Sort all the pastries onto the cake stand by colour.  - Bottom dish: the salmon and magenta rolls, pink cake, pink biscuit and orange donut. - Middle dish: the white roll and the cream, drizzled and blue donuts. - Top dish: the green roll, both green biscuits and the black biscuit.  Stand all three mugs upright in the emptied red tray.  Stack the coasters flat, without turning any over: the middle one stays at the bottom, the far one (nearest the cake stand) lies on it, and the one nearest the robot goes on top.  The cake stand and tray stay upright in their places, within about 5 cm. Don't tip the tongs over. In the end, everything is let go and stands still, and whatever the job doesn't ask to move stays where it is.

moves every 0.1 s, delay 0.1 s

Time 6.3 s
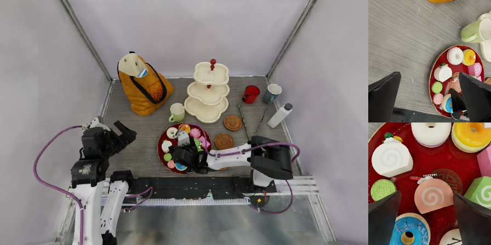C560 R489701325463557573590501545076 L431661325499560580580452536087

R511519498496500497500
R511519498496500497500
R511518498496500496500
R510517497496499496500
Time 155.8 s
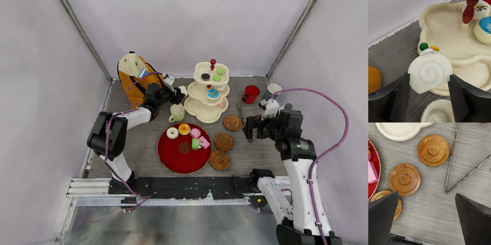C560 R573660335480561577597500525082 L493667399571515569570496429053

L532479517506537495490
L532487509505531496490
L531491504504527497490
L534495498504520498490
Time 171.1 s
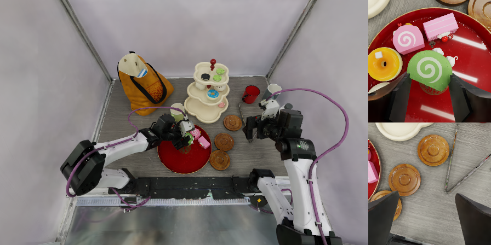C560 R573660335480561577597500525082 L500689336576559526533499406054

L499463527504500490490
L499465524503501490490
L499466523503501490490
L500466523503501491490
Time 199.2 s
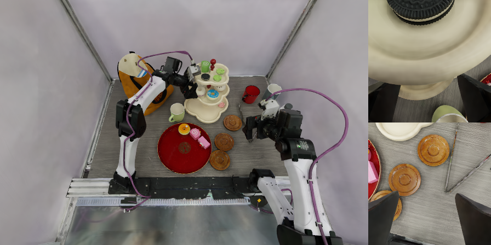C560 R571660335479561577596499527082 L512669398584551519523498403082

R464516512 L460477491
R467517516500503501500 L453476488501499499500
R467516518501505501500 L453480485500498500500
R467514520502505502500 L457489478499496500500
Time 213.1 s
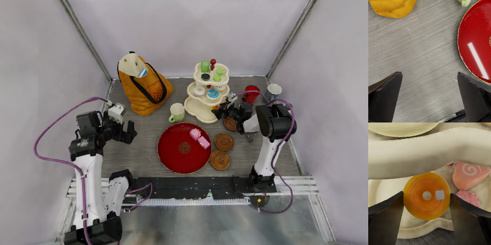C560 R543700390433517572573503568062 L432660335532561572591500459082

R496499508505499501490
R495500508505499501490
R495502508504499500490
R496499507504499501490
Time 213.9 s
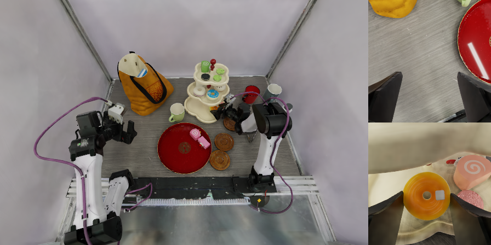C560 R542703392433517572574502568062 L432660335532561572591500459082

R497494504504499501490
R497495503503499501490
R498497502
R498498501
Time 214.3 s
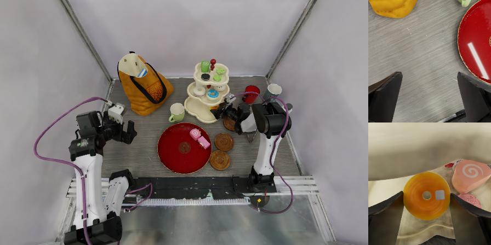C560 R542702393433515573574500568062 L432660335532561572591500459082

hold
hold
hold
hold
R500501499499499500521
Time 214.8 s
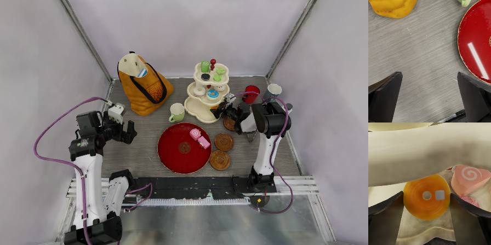C560 R542702393433514573574500568062 L432660335532561572591500459082

R500501499499499499521
R500501499499499499518
hold
R500502498
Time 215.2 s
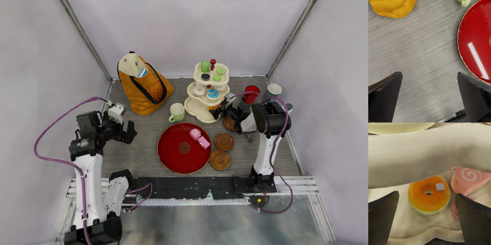C560 R542701394433513573574500568082 L432660335532561572591500459082

hold
hold
R505495496 L511504501501504500500
R509490492 L522508503501507500500
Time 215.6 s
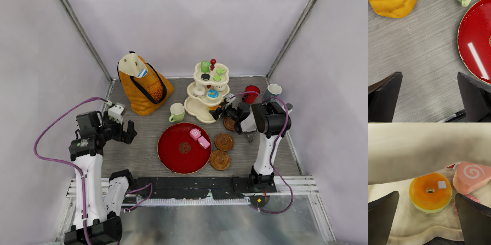C560 R541702393432515572573501568082 L432660335533561572591500459082

R516482484 L533513505500510500500
R522476477 L535519506499509500500
R528476470 L533521507498507500500
R529479468 L532521509498506500500
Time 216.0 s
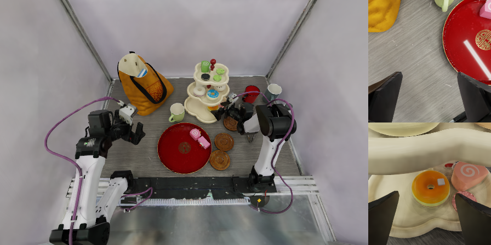C560 R545697390432514572573501568082 L444662336544559567583501444082

R527484464498501498500 L531521511499506500500
R524486462496502497500 L532522512499506501500
R521485460494504496500 L532521512500506501500
R519486460493506495500 L533519512500506501500
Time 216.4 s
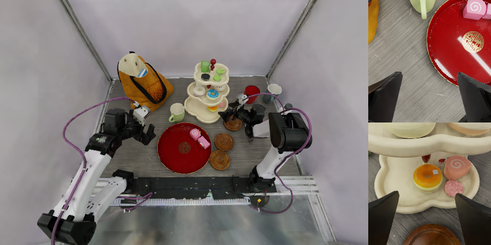C560 R553689381434514574575499567082 L456667337553560560575499434082

R518490459490508494500 L533519513501506501500
R519495458486510494500 L534519513501506500500
R520500458483512493500 L534519512501507500500
R521505457480515493500 L535518512501507500500
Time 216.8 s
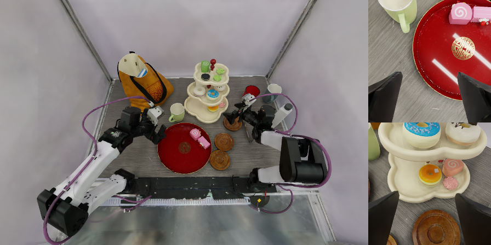C560 R557677371438517577577495563082 L469672340560561552566499425082

R521510456478516493500 L535517511502508500500
R522512457477516493500 L536515511502508500500
R522509459477516493500 L537514511503509500500
R522502461478516493500 L537513512503509499500
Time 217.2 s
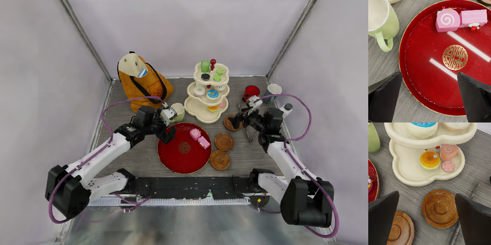C560 R561671360449529581584497554082 L481678342565563543557498418082

R522497461479516493500 L539508513504510499500
R521497460480516493500 L541504515505510497500
R517505469483513495500 L531498512505508497500
R516507471483512495500 L528499510505508497500
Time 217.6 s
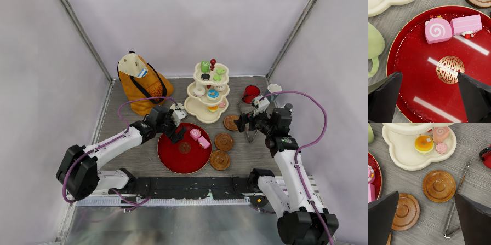C560 R566664350462541583591498542082 L492684344568564536549497413082

R514506474484511496500 L525499508504508498500
R513499475486510497500 L527500508504509498500
R511499482490508498500 L520500505503507499500
R509500484491508498500 L516500504503506499500
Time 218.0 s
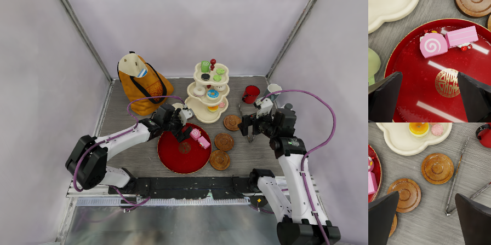C560 R569663343470552580593499536082 L499686346572562532542497410082

R509502486492507499500 L514499503503506499500
R509499487493507499500 L515499504503506499500
R508497489494507499500 L514501503502505499500
R507497490495507499500 L512501502502505499500
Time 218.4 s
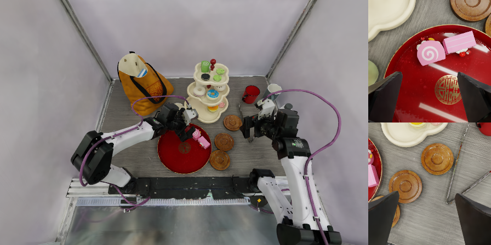C560 R571662339474557578595499532082 L503686347573562529538498408082

R507497492496507499500 L511500502502505499500
R507497492496506499500 L511500503502505499500
R506497493496505499500 L510499503502504499500
R505498496497505500500 L508499502502503499500
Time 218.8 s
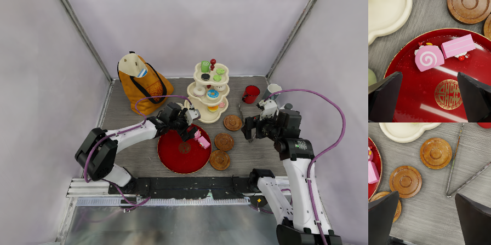C560 R572661336477559577596499529082 L506687347574561527535498407082

R505499498498504500500 L505498501502502499500
R504502499498504500500 L503498501
R504501500499503500500 L502498501
R504500501499503500500 L502498501
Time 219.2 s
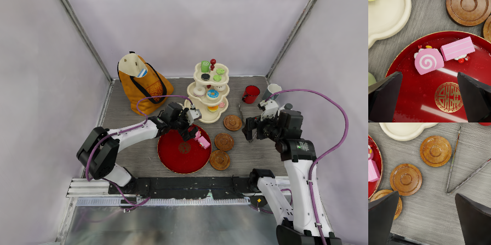C560 R572660335478560577596499528082 L507687347575561526535498406083

R504500502499503500500 L502499500
R503500502
R502500502
hold
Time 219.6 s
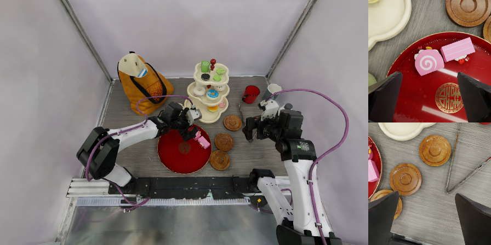C560 R572660335479561577596500527082 L508687347575560526534499406083

hold
hold
hold
hold
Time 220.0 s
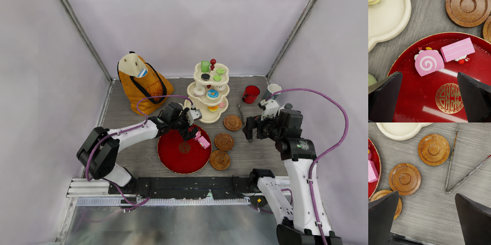C560 R573660335480561576597500526082 L508687347575560526533499406083

L502513502500498500495
L504525503500495500495
L503526503500495501500
L500531501499494502500
L498528503499494501500
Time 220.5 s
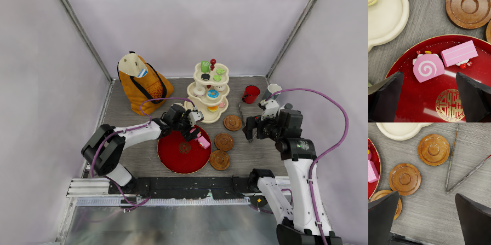C560 R573660335480561576597500526082 L510692348576560526533500406078

L498526504499494500500
L497526503499494501500
L496520502499495501500
L497516501499495501500
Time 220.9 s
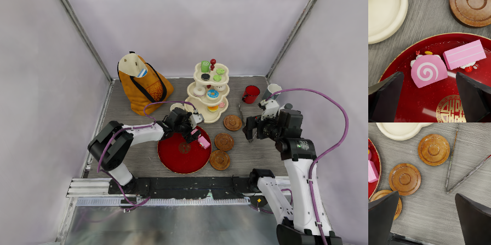C560 R573660335480561576597500526082 L511698349575560528534500406078

L496515501499495501500
L495517500498495502500
L494519499498496502500
L493519499498496502500
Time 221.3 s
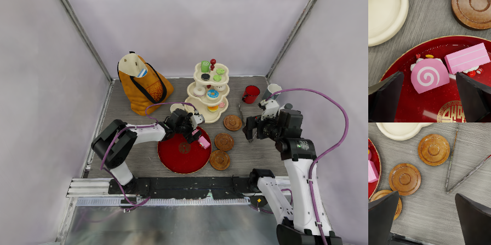C560 R573660335480561576597500526082 L513700350576559529535501406078

L493518499498496502500
L493515498498496502500
L493511498498496502500
L492510498498496502500
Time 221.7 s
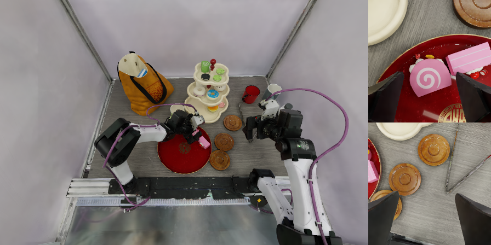C560 R573660335480561576597500526082 L513702350576558529535501406078

L492510498498496502500
L491510498498496503500
L491510497497496503500
L492510497497496503500
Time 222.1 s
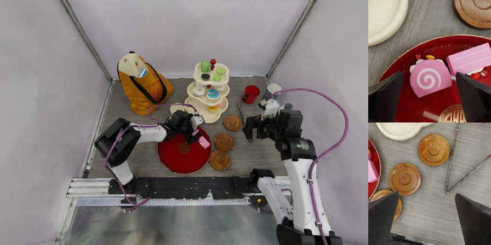C560 R573660335480561576597500526082 L513703350576558529536501407078

L493508497498497502500
L494506498498498502500
L496505498
L496505498
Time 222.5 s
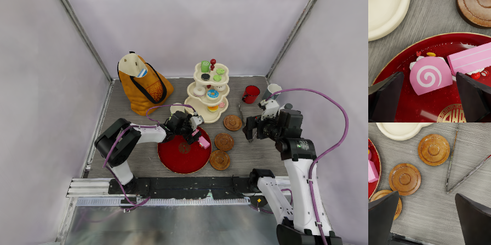C560 R573660335480561576597500526082 L512704350575558531538500408078

L496505498
L496504497
L496504497
L497504497
L497504497
L497504497
L497504497
L497503498
L497503498
L498503498
L498503498
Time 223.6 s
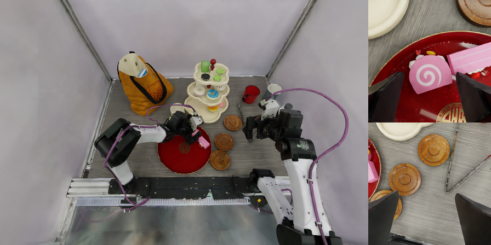C560 R573660335480561576597500526082 L512704349575559531538499408078

L498502499
L499502499
L505494504503501498500
L511486510506501494500
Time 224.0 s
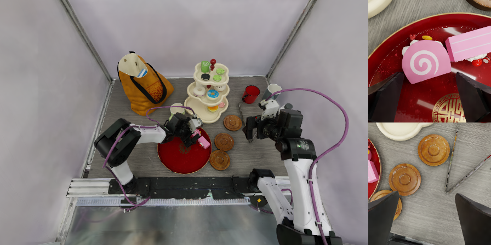C560 R573660335480561577597500526082 L508708346570566528539497408078

L512485511506501494500
L500500500500500500500
L500500500
hold
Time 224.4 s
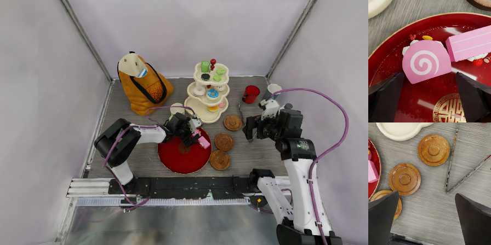C560 R573660335480561577597500526082 L508708347570566528539497408078

hold
L503495502502501498500
L506490504503501496500
L508489505504502495500
L510488507504502495500
L513487508505502494500
L513487508504502494500
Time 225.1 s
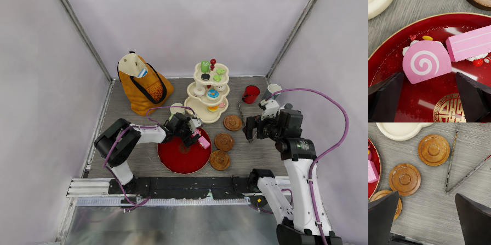C560 R573660335480561577597500526082 L508708347570565528539498408078

L513488508504502494500
L512488507503502495500
L511488506503502495500
L511487506503502495500
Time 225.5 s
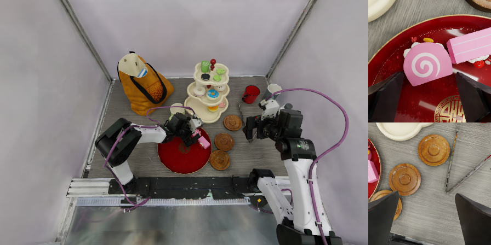C560 R573660335480561577597500526082 L509708347571565528539498408078

L510488505503502495500
L510488505503502495500
L509489504503502495500
L507492503502502497500
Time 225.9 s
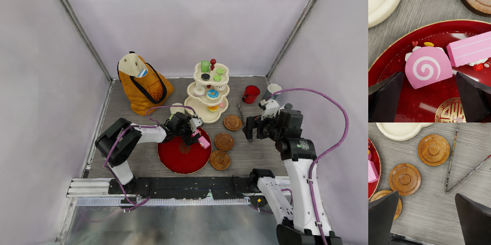C560 R573660335480561577597500526082 L510707348572563529538499407078

L504495502
L502498501
hold
L498503499
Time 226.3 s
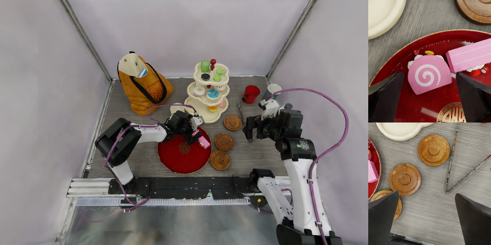C560 R573660335480561577597500526082 L512704349574560529536499407078

L498503499
L498503499
L498503499
L498503499
L498502499
L498502499
L498502499
L498502499499499500464
L498502499499499500464
L498502499499499500474
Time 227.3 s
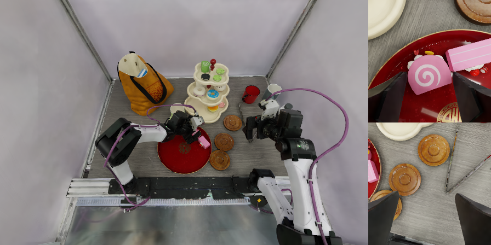C560 R573660335480561577597500526082 L512704349574560529536499407061

L499502499499499500488
L499502498499499500489
L499502499499500500489
L498496499
L497490500
L496480500
L496470500
L495459501
